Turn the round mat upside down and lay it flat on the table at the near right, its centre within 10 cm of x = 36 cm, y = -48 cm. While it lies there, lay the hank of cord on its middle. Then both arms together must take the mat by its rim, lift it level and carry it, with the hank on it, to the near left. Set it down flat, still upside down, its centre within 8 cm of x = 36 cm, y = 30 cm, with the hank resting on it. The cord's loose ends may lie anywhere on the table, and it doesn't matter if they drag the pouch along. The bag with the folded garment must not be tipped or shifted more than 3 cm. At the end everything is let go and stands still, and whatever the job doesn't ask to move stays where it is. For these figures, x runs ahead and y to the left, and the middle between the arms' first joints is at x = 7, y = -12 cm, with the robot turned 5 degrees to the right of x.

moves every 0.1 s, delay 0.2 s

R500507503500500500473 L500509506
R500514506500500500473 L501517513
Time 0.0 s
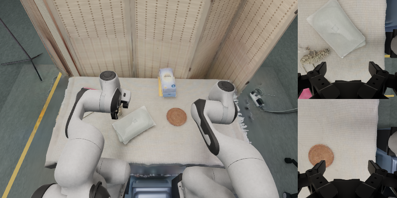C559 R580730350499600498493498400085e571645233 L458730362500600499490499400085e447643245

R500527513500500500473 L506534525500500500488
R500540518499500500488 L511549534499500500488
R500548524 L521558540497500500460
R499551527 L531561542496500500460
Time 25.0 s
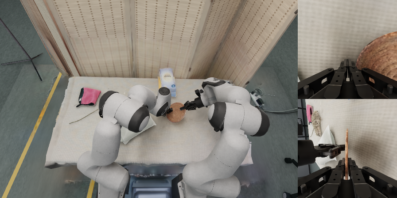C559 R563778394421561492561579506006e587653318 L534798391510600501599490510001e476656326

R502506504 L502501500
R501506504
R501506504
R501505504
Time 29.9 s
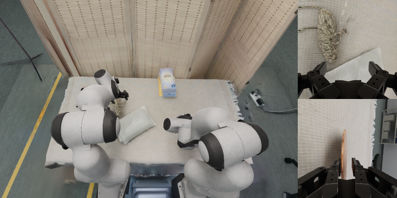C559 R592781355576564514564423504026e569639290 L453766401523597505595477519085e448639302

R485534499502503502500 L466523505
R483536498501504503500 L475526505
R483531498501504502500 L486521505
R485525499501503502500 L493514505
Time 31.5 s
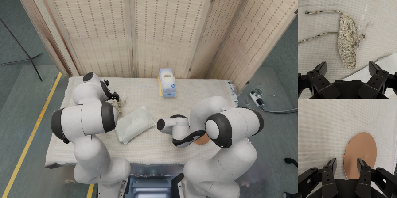C559 R575796357565575514575434504043e578646309 L438774403524597505595475521085e445641309

R507492492500503500500
R507493491500503499500
R507494490499503499500
R507494490499503499500
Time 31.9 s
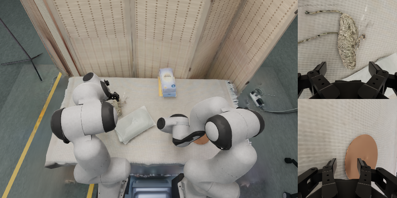C559 R574795358563576515577436503043e578645307 L438774403524597505595475521085e445641309

R507494492
R505494495
R503496498
R501498499
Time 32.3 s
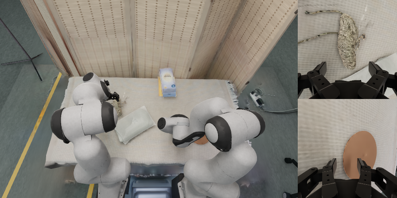C559 R575794356564576513577436501043e577644305 L438774403524597505595475521085e445641309

hold
R499502500
R498502501
R498502501
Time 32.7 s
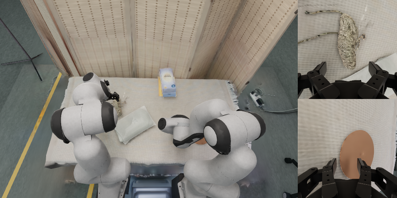C559 R576793355564576513576435501043e575643303 L438774403524597505595475521085e445641309

R498502501
R499502501
R499502501
R499502501
R499502501
R499502501
R499502501
R499502501
R499502501
R499502501
R499502501
R499502500
R499502500
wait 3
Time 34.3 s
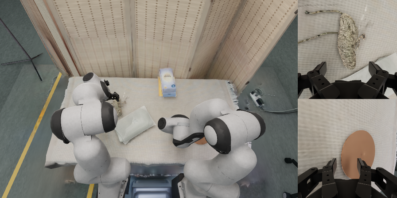C559 R575793355564576513577436501043e576643303 L438774402524597505595475521085e445641309

R502499500
R502499500
R506490500500501504500 L504513511500497500500
R510481500500502508500 L507526523500495499500
R525475500500502514500 L511543527499494499500
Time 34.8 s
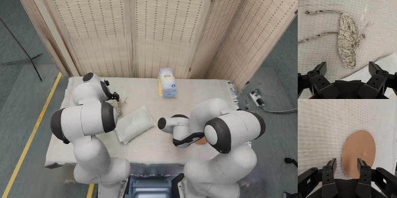C559 R575794355563577512577436501043e576643303 L438774402525597506595475521085e445642309

R541468499502502516500 L514558529498493500500
R555469495503502517500 L513562526498495500500
R561473490504502517500 L512561523498497500500
R559480488504503517500 L510550519
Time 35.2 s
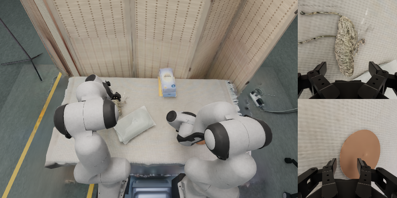C559 R579791357549587506587451501043e575640295 L441781406525596508593474526085e446644315

R554487487503503518500 L508539517
R549493488502503519500 L505525515
R546497490501503520500 L503515514
R544498492501503520495 L502509512500500500492
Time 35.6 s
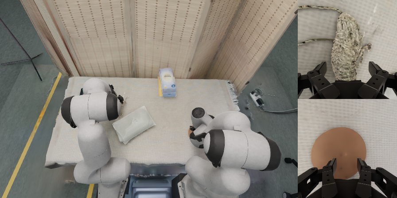C559 R601786355527596504596473496043e574637284 L444795409525597507593474528085e446650326

R540501494501502520495 L502507511500500500492
R538504498501502521494 L502508510500500500460
R540505501500502522500 L502508509499500500460
R543506504499502522500 L502508508499500500460
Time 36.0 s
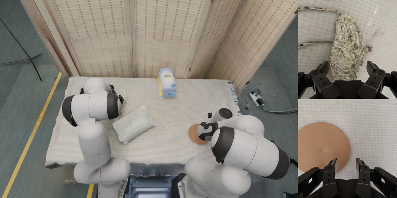C559 R616786351507600504599493491038e580637283 L444795410524597508593474528076e446651328

R546507507499502522500 L502508506499500500460
R542508509499502520500 L502507503499500500460
R539509508499502517500 L501507500499499500460
R525507508499501511500 L501506499499499500460
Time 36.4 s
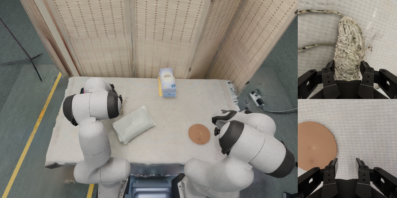C559 R630787349484599503598517488037e587639288 L444796412524597508593474527049e446652328

R513505508500501506500 L501506499
R501502508 L501506499
R495499507 L501506499
R494496506 L501506499
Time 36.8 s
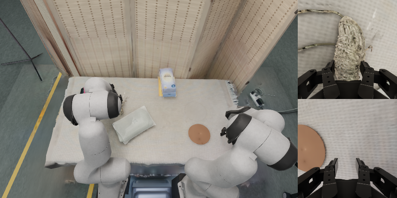C559 R637790350475597502596525486037e594642293 L444796412525597508593474528049e446652329

R494495506 L501506499
R495495505 L501506499
R497495504 L501506499
R498496502 L501506499
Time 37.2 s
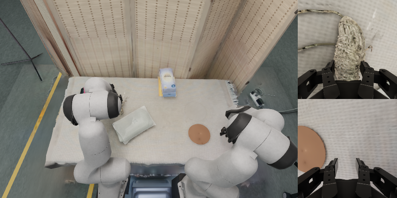C559 R637790350474597502596526486037e595642294 L444796412525597508593474528049e446652329

R499496500 L501506499
R499497499 L501506499
R499497498 L501506499
R499498498 L501506499
